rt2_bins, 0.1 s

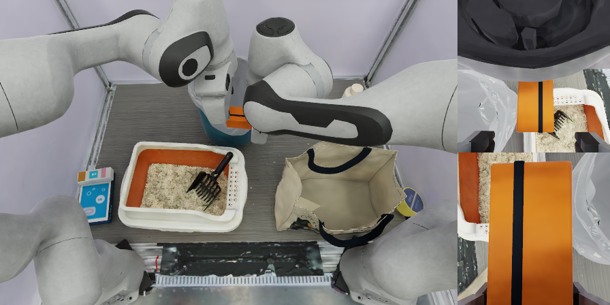R 330 -53 342, 0 4 -100, 99 -13 0, 45. L 340 28 409, -2 -17 -99, -99 13 0, 65. Camera -123 15 956, 50 2 -86, -1 -100 -3

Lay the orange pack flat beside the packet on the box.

0 128 128 128 128 128 128 120 128 128 127 127 128 128 39
